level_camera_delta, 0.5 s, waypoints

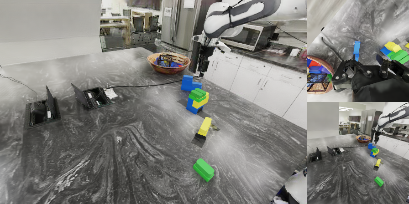R 289 349 795, -2 100 0, -12 0 -99, 81. Camera 488, 2 58 82, 100 -4 0

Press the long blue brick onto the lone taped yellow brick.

R495513539499517497501
